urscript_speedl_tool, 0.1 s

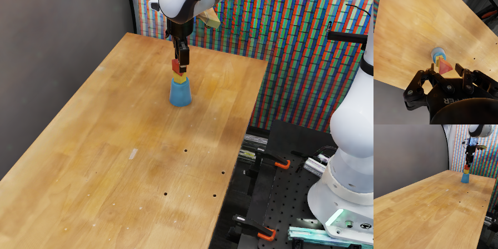R -19 664 877, 0 100 -1, 20 -1 -98, 65. Camera 822, 0 73 68, 100 0 0

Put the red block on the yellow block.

speedl(in_tool([0.000, 0.000, 0.000, 0.00, 0.00, 0.00]), a=5)
rq_move(43)
